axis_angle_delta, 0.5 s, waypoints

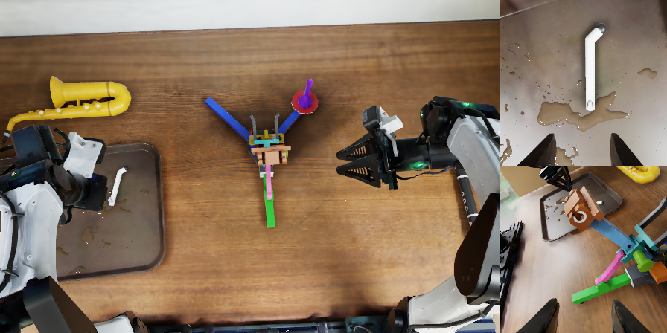R 295 -145 197, 6 94 -34, 91 -20 -37, 34. L 291 335 104, 29 -3 -96, -17 -99 -2, 34. Camera 27 35 890, 36 -1 -93, -4 -100 0

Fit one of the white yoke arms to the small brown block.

right position: 0.0 0.0 0.0
left position: -0.8 -0.1 -3.2; rotation: -0.83 0.54 -0.13 4.1; gripper: 3.4
